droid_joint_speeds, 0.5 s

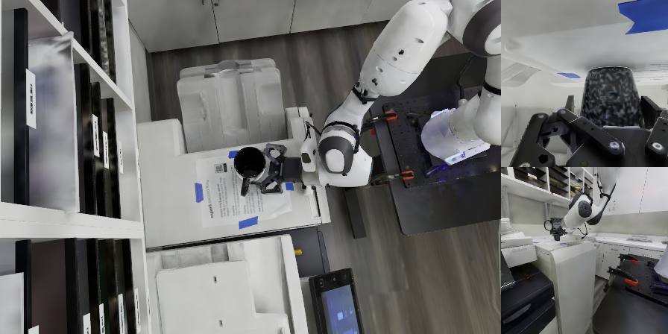R joints -48 36 51 -134 -153 123 142, 650 -2 185, 87 -28 -42, 31 95 2, 88. Camera 689 196 1225, -4 -19 -98, -98 20 0

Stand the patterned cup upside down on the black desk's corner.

[0.00, 0.00, -0.01, 0.00, 0.00, 0.00, 0.01, 0.00]
